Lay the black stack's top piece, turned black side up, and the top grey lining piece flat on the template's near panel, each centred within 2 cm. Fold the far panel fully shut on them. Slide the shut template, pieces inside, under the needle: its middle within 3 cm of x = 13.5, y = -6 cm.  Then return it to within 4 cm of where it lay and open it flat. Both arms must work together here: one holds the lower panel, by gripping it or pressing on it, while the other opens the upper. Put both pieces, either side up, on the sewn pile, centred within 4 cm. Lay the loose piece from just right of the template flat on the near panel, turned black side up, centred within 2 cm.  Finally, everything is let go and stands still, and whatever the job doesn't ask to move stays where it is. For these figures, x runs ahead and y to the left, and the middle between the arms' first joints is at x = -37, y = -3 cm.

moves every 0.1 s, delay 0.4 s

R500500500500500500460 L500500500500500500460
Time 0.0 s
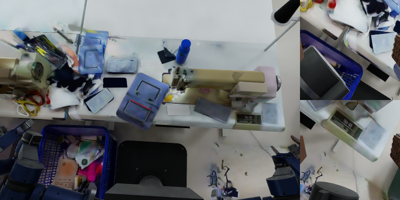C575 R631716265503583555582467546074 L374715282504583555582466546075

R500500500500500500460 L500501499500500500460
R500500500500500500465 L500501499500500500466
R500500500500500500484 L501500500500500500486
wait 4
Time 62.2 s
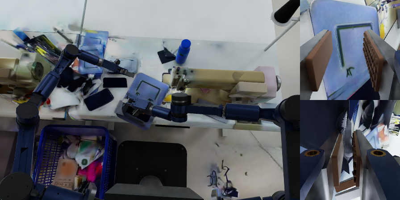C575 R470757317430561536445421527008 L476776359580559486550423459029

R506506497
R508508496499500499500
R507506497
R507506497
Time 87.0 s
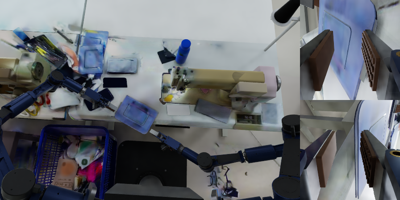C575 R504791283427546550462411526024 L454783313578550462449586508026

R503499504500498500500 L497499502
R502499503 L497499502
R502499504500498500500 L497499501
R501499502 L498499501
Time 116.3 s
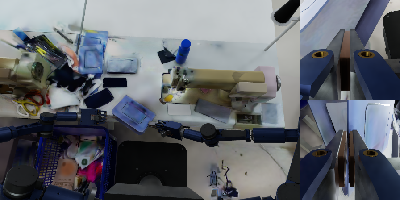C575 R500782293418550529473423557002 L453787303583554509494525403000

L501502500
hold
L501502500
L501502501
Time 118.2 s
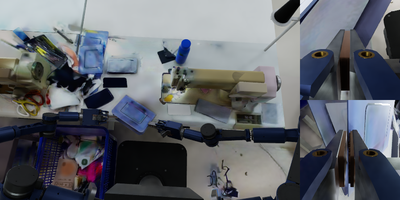C575 R500782293418550529473422557002 L455789304583554509494526404000

L500502500
L500502500
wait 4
R499503498504500497500
R498506497508500494500
R497507496508500494500
R496504497509500494510
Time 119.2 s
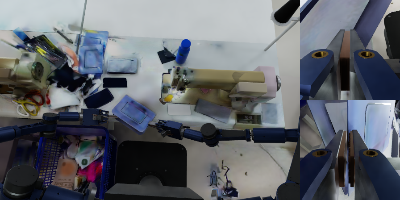C575 R500782293418550529473423557002 L455789304584554509494525403000

R495501498510500494510
R494499497510500493521
R495499498510500493515
R494499497509500494520
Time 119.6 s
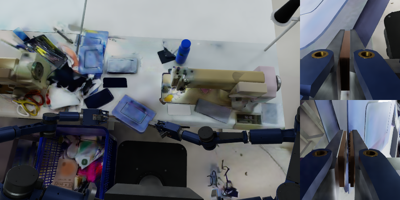C575 R500785294423553536467419549002 L455789304584554509494525403000

R495500498509500494513
R495500498505499497509
R496500499
R497500502
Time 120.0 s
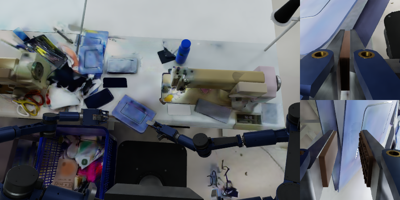C575 R499785294429554545459416536023 L455789304584554509494525403000

R497500502
R497500502
R498500501
R499500501
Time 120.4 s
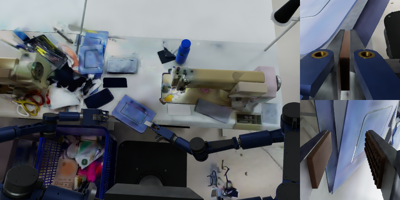C575 R497784293431554548455416530032 L455789304584554509494525403000

R498500501
R498500501
R498500501
R498500501
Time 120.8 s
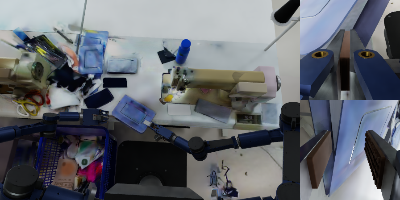C575 R496784294430554548455416530032 L455789304584554509494525403000

R498499501
R498499502
R498500502
R498500501
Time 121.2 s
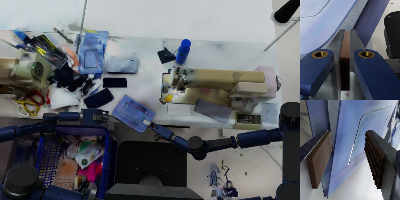C575 R495784294430554548455416530032 L455789304584554509494525403000

hold
hold
hold
hold
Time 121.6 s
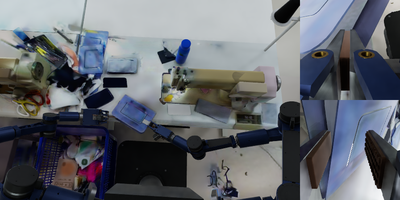C575 R494784295431554548455416530033 L455789304584554509494525403000

hold
R501499501493503503500
R502498503486505507500
R503497505485506508496
R505497505485506508500
R505497504485506508495
R505498505485506507500
R504497505484506508495
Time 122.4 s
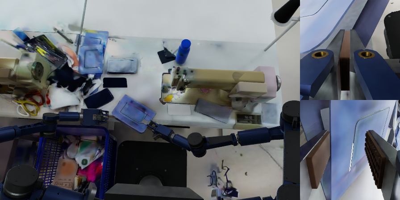C575 R493784294429555543463418543033 L455789304584554509494525403000

R504496505484506508495
R505494506485508506500
R505492507485509505500
R505491506485510505500
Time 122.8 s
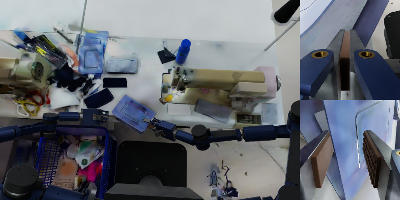C575 R495783295425556536477427565028 L455789304584554509494525403000

R506491507485511504500
R506491507486511504500
R506491508487512505500
R506491508487512505495
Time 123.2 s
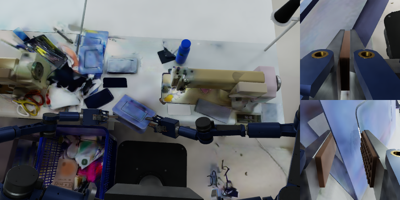C575 R497780297424557531492444582024 L455789304584554509494525403000

R507491508487511506495
R508491510488511506495
R509492510488512505500
R505495506492507503500
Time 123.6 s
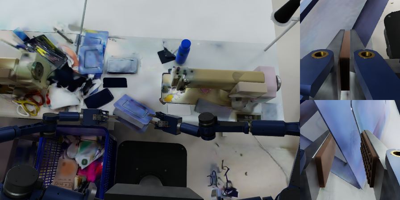C575 R499777301426559532511463592024 L455789304584554509494525403000

R505496507493506503500
R508495510490510505500
R507496508493508504500
R506497508493507503495
